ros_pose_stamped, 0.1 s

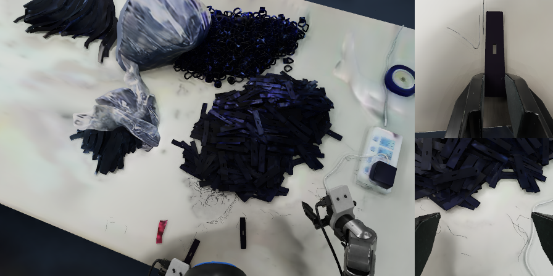R 290 -281 157, 72 29 -63, 35 -94 -2, 82. L 128 84 10, 67 -32 -68, -42 -91 2, 18. Camera 67 25 993, 44 0 -90, 1 -100 1
right_pose: {position: {x: 0.2900, y: -0.2808, z: 0.1573}, orientation: {x: -0.889, y: -0.157, z: -0.421, w: 0.086}}
right_gripper: {position: 0.0818}
left_pose: {position: {x: 0.1280, y: 0.0842, z: 0.0102}, orientation: {x: 0.895, y: -0.192, z: 0.392, w: 0.092}}
left_gripper: {position: 0.0177}

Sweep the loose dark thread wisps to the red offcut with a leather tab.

right_pose: {position: {x: 0.2900, y: -0.2807, z: 0.1574}, orientation: {x: -0.889, y: -0.157, z: -0.421, w: 0.086}}
left_pose: {position: {x: 0.1301, y: 0.1016, z: 0.0072}, orientation: {x: 0.910, y: -0.127, z: 0.389, w: 0.056}}
left_gripper: {position: 0.0125}
